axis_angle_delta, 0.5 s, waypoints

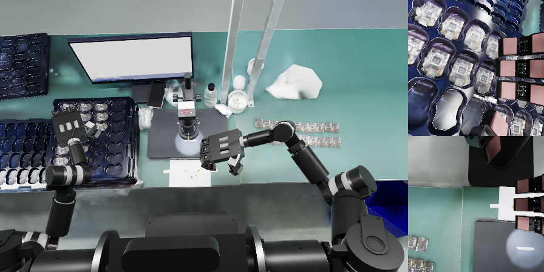R 373 -166 222, -79 30 -54, 62 45 -65, 74, tips -31 89 163, -11 167 191, -17 191 168, -15 210 139. L 561 448 218, 65 -47 -60, -35 -88 32, 33, tips -21 -99 158, -33 -129 147, -40 -151 125, -39 -170 99. Camera 60 -48 1466, 34 -2 -94, -4 -100 1

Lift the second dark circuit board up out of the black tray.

right position: 0.0 0.0 0.0; rotation: -0.94 0.14 -0.31 0.1; thumb: 0.0 0.0 0.0; index: 0.0 0.0 0.0; middle: 0.0 0.0 0.0; ring: 0.0 0.0 0.0
left position: 0.3 0.3 -3.5; rotation: -0.02 -0.04 1.00 1.4; gripper: 3.2; thumb: 0.0 0.0 0.0; index: 0.0 0.0 0.0; ring: 0.0 0.0 0.0
